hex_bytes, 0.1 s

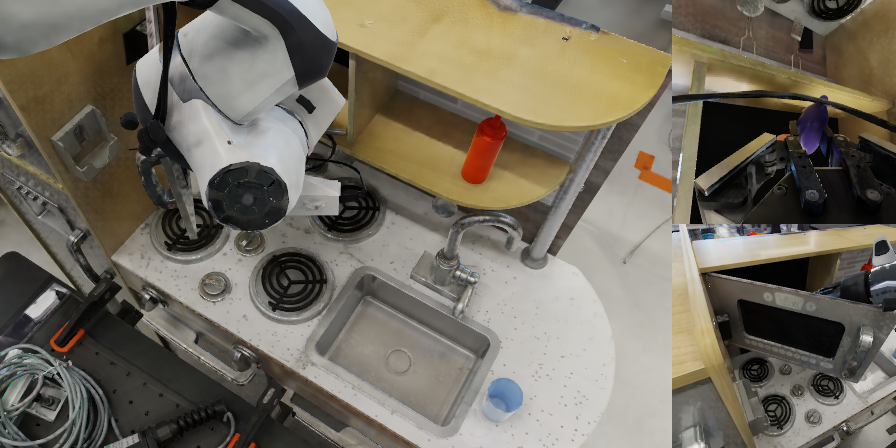R -70 600 586, 0 53 85, -100 0 -1, 25. Camera 897, 0 84 54, 100 0 0

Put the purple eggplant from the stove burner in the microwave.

7BF80E8807F97FE80AFF9
